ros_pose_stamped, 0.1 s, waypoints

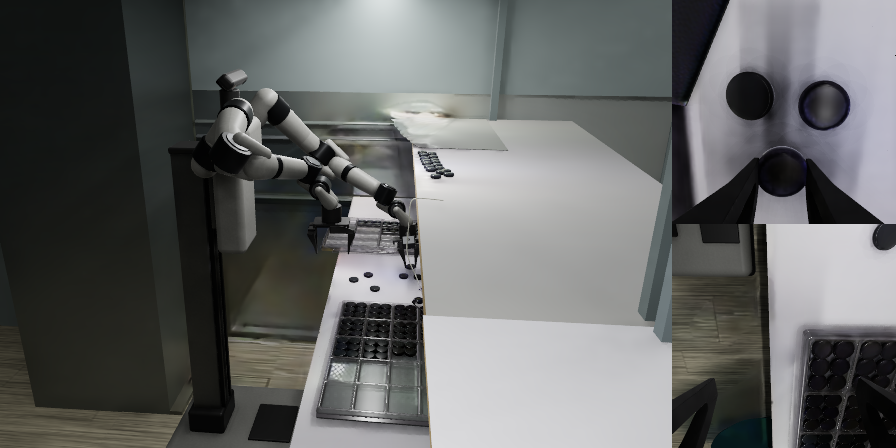R 315 -181 168, 3 0 -100, 100 1 3, 89. L 549 49 31, 12 -19 -97, -99 -2 -12, 28. Camera 482 -1756 826, -9 93 -34, 100 10 0
right_pose: {position: {x: 0.3146, y: -0.1809, z: 0.1679}, orientation: {x: 0.705, y: 0.709, z: 0.008, w: 0.011}}
right_gripper: {position: 0.0888}
left_pose: {position: {x: 0.5486, y: 0.0487, z: 0.0307}, orientation: {x: 0.706, y: -0.699, z: 0.111, w: 0.026}}
left_gripper: {position: 0.0284}

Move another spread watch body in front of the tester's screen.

left_pose: {position: {x: 0.5554, y: 0.0413, z: 0.0207}, orientation: {x: 0.705, y: -0.700, z: 0.110, w: 0.030}}
left_gripper: {position: 0.0101}
